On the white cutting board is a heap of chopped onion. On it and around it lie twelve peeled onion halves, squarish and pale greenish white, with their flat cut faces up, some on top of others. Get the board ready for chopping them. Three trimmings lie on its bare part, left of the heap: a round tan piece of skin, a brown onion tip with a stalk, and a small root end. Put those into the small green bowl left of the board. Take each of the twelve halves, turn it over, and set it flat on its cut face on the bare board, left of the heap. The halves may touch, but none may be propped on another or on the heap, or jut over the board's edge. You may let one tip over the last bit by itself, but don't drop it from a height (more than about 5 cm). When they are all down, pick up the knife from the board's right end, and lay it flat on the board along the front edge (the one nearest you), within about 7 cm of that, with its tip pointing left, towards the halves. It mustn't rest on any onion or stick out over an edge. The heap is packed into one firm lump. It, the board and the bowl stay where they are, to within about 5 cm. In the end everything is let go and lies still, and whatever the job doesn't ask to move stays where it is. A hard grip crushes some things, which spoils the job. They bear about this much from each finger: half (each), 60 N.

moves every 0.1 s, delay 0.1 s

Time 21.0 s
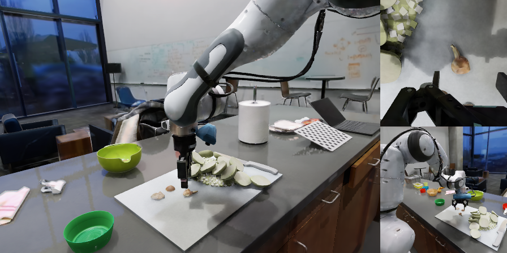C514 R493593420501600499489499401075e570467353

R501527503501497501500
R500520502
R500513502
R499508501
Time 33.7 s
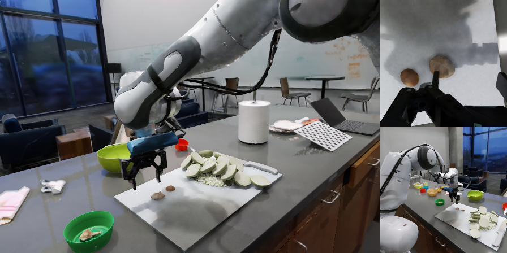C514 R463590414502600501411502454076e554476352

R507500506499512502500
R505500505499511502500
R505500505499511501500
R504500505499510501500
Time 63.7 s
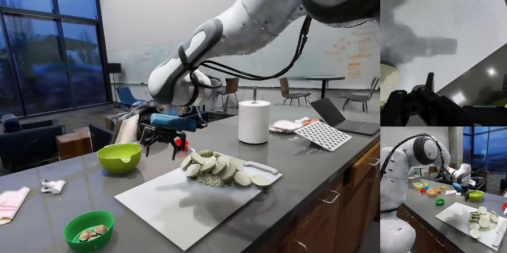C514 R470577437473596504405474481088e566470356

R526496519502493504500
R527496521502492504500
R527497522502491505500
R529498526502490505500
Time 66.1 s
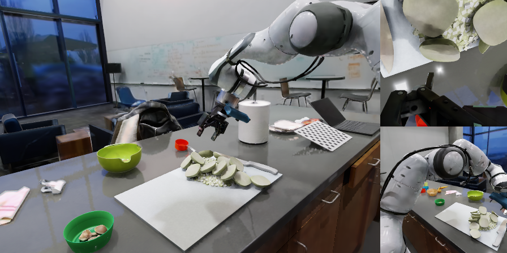C514 R513577490449586497430456443088e580483383

R508502517501494503500
R507501514500495502500
R506501511500496502500
R504501510500496501500
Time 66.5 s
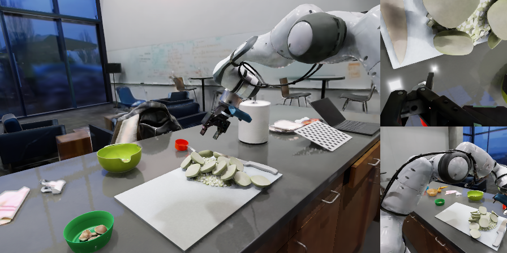C514 R515577495447585496433456440088e581486387

R504501508500496501500
R504501508500496501500
R505501508499496501500
R504501505499497501500
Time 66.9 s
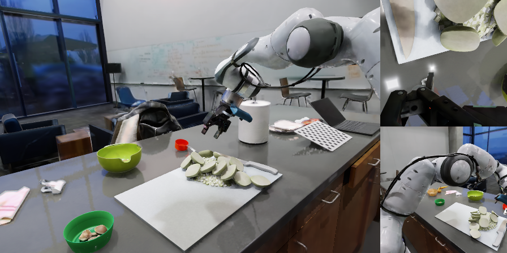C514 R516577497446584495435455438088e582488389

R503501503
hold
hold
hold
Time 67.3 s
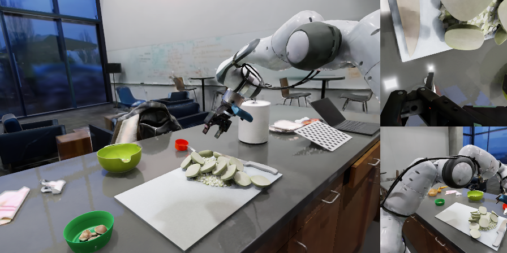C514 R517578498446584495436455438088e582489390

hold
hold
hold
hold
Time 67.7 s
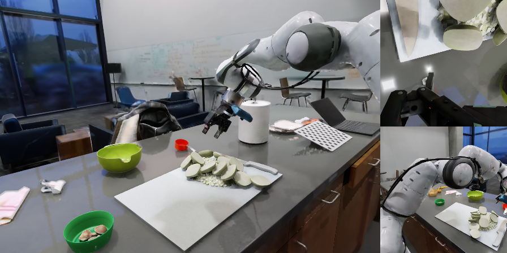C514 R517578498446584494437454437088e583490390

hold
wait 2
R497509497505503504500
R494518495509506509500
R492526491512508513500
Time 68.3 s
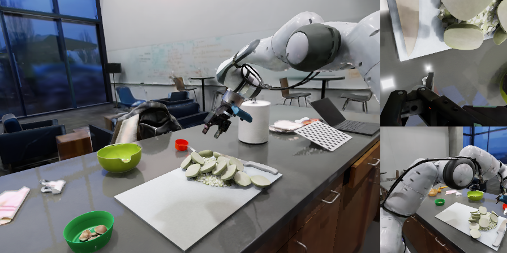C514 R515579499442582497438454437088e583490390

R494530484513509513500
R497528479509507508500
R499524476506506504500
R499520477504504501500
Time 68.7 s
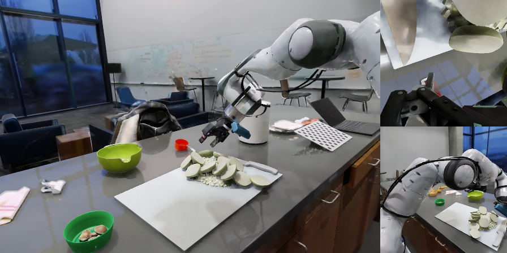C514 R511590497433573508440452436088e584489390

R498518480503503500500
R500514483502503499500
R502512486502503499500
R503509489501503498500
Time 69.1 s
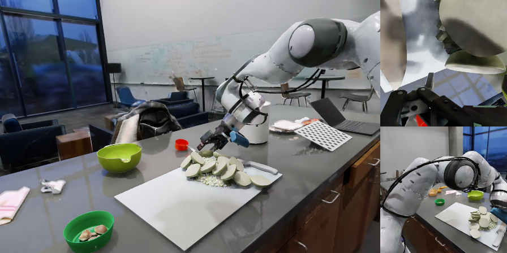C514 R509595494432572509440452436088e583489390

R504507491501502498500
R505504493501502498500
R505503495502502498500
R505503495502502499500
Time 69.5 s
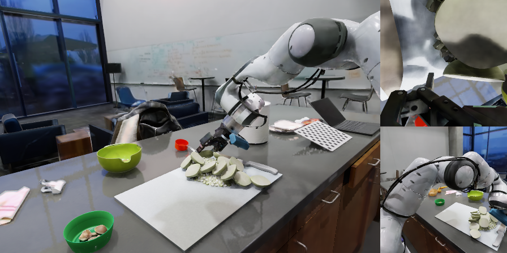C514 R508596492432573509440452436088e583489390

R505503495501503499500
R506503495501503499500
R505502495
R504499495501501499460
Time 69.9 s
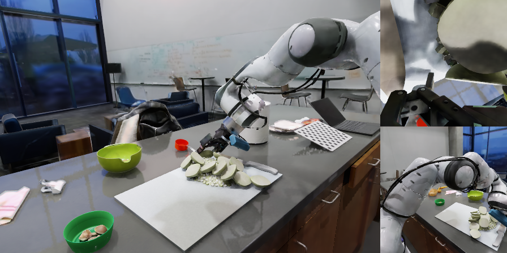C514 R509598492432573511439453436088e583489389

R503497496500501499460
R502497497500500499462
R500497498500500500472
R500499500500500500482
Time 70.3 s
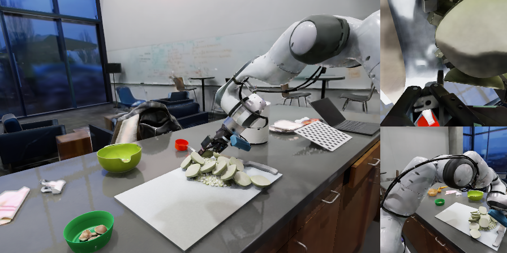C514 R510597491433573512439454436064e583488389

R501501501500500500484
R500501502500500500484
R500500502500500500484
R500500502
R500500502
R500500502
hold
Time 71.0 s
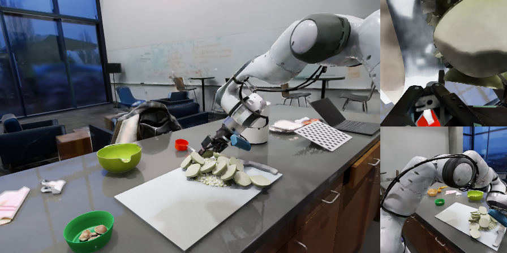C514 R510597491433573512438454436064e583487388

R502488505499500500490
R506476508497501499490
R505461507491504498490
R503451503486506497490
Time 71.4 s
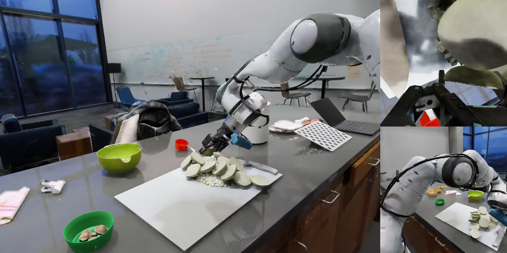C514 R511593493433573512437453438064e583486387

R497446496481508496490
R493446491478509495490
R494464491483507495490
R497482494489505496490
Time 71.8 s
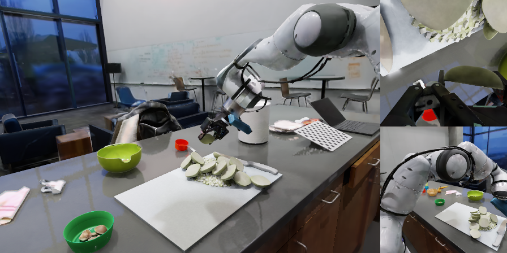C514 R510576492435576505432445451064e583482384

R501498496493502496490
R503506497495501497490
R504507498495500497490
R503506498496500497490
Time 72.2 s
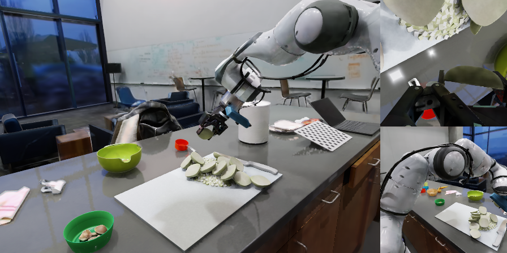C514 R510575491436577503430444454064e583481383

R501505500497500498490
R499503502
R498501503
R498500503
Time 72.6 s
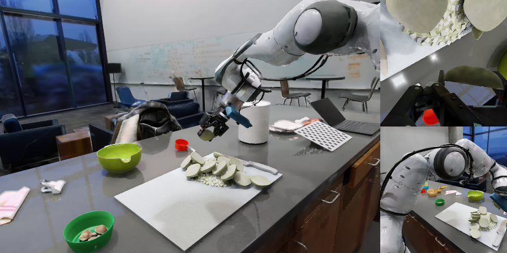C514 R510576491438578501429445456064e583481383

R499499502
hold
hold
hold
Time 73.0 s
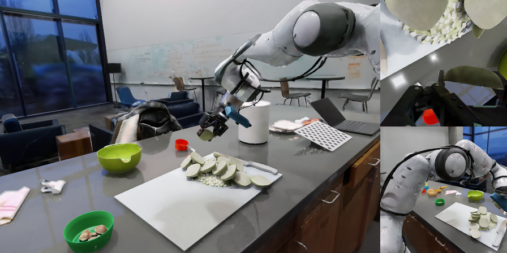C514 R510576492438578501429445456064e583482384

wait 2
R492498486494503499490
R485496473488505498490
R481494468486506497490
R477491462485507497490
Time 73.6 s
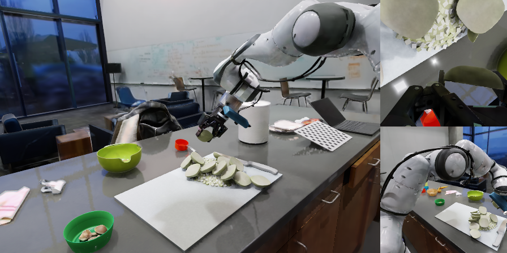C514 R507576487439579496427442463064e582482383

R477489458483508496490
R482490460485507496490
R484491457484508496490
R484493455483508496490
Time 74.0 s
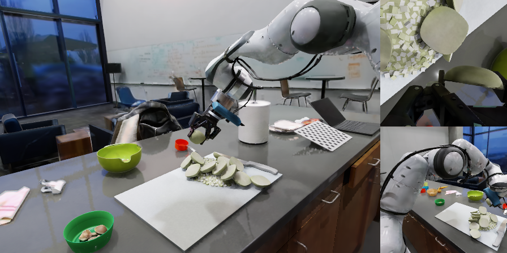C514 R498574477441579487424439478064e579481381

R487494457484508496490
R486494456483508496490
R484494454482508495490
R486494457484508496490
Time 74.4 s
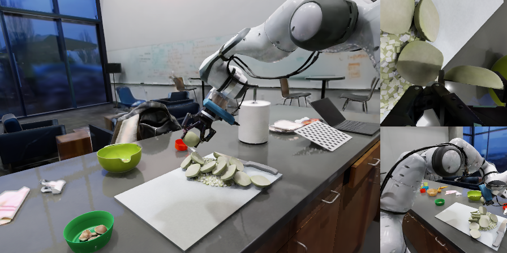C514 R492573466442578477420440495064e577479379

R484495456484508496490
R482495454483508496490
R484495456484508497490
R481495455483509497490
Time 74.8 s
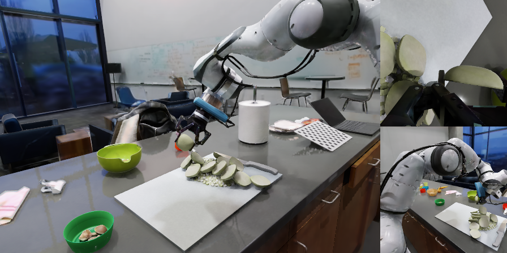C514 R487574455445577468417445510064e575479377

R479495453482510498490
R480494457483509499490
R479494455482509499490
R478495454481510499490
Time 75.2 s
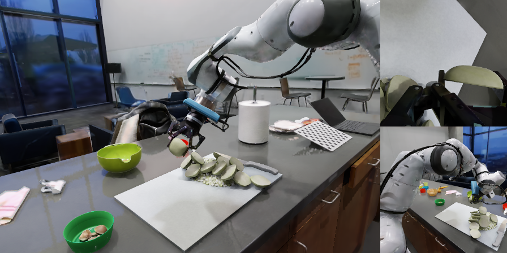C514 R480574444446573459416451525064e574478376

R480495458483510499490
R478497457482510499490
R477498455481510498490
R479498458483509498490
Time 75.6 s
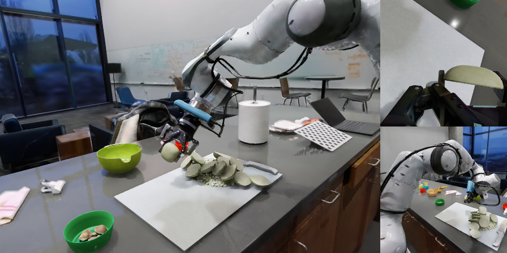C514 R474574432445567451417460539064e572478375

R478501458482510498490
R477504457481510498490
R479505461482510499490
R479510461481510499490
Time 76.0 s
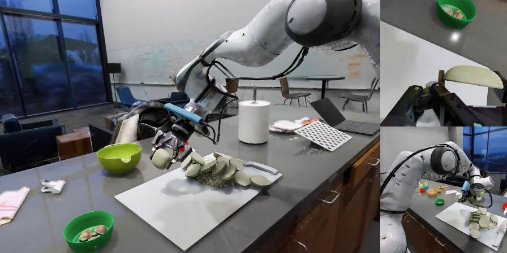C514 R468576421443560444419471551064e570479374

R478513461481511498490
R480514465482510498490
R480520468481510498490
R481526471481511498490
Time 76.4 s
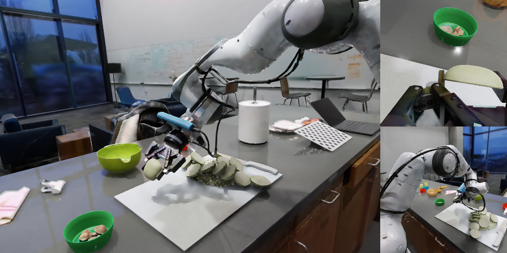C514 R462580410441552438422484561064e568481375

R483526476483510498490
R487529483485509498490
R490527489488508498490
R492523494491508499490
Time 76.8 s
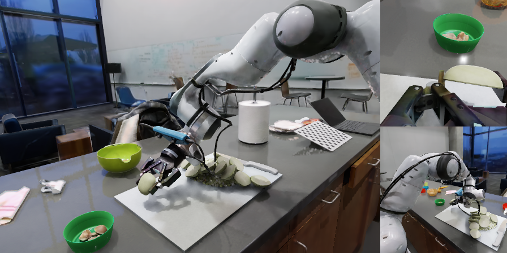C514 R459589404439544435426496567064e565485377

R492517497493507500490
R493514500495506500490
R493511501497505500490
R493510503499504501490
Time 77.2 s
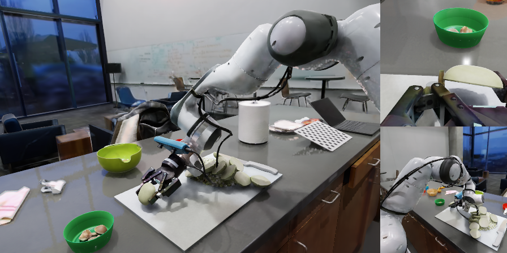C514 R459594402438541434427500569064e564489380

R492507503499504501490
R492507503500504501490
R493508503500504501490
R493508503500504501490
